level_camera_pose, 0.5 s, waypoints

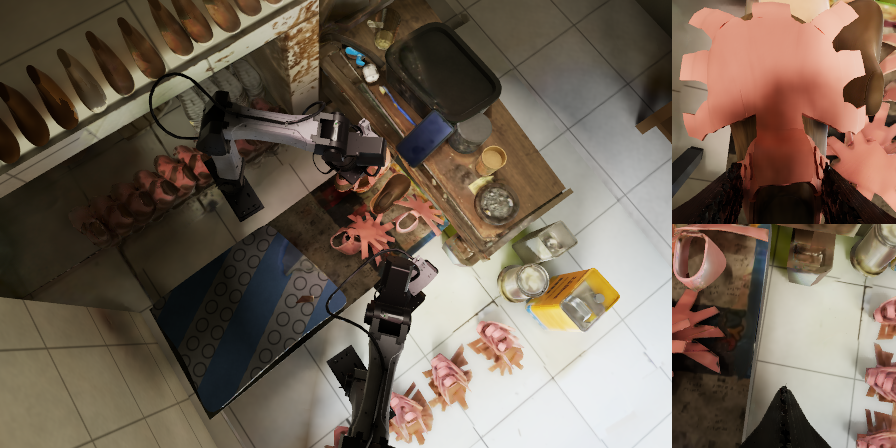R 173 1133 121, 36 86 36, 71 0 -71, 0. L 39 1124 405, 17 98 11, 74 -5 -67, 44. Camera 1311, 0 97 23, 100 0 0
R543783280536586536571500429000 L510781351517598511574495433044

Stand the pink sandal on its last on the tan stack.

L519784357521597509573491432000
